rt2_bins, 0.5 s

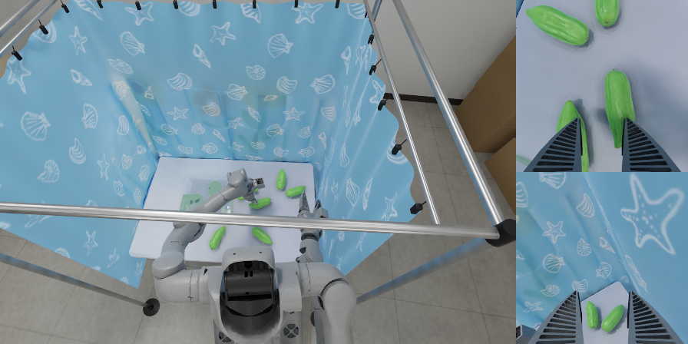R 399 -277 344, 91 -21 -37, -37 -83 -42, 71. L 564 -19 74, 18 -20 -96, -97 -20 -14, 60. Camera -143 -28 1417, 55 -1 -84, -6 -100 -2

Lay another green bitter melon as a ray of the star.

0 128 128 128 128 128 128 103 150 145 132 173 108 101 128
